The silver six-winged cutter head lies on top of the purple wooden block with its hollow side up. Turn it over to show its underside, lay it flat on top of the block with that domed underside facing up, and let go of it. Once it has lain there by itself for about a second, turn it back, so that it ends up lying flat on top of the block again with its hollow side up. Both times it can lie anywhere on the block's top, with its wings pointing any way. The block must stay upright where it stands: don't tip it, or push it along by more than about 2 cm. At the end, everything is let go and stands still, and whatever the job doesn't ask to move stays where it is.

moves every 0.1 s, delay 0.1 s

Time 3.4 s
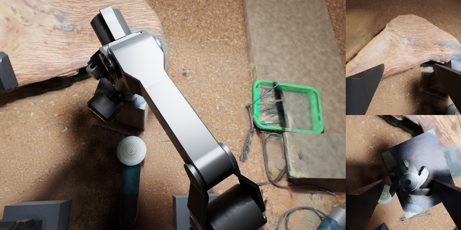C573 R480634304479596516561501579079 L417600304498568573600499504086

R501500500500500500474
R501501500500500499491
R501500501500500500492
R500500501500500500492
R500499500500500500492
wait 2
R500493499500502500490
R499488498500504500490
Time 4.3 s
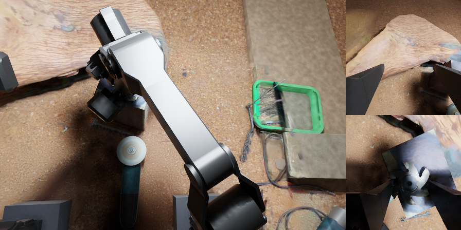C573 R480634303479596515561501579054 L417600304498568573600499504086

R498489495500512500490
R497493492500518500490
R498503493500517500490
R499510495500512500490
R500510497500505500490
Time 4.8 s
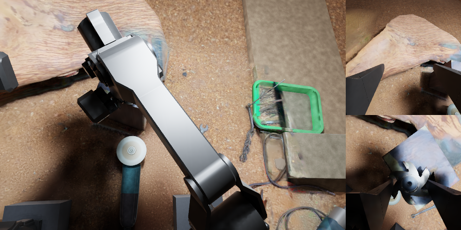C573 R479632301483597519577500564054 L417600304498568573600499504086

R500505499
hold
hold
hold
hold
R499499500500500500525
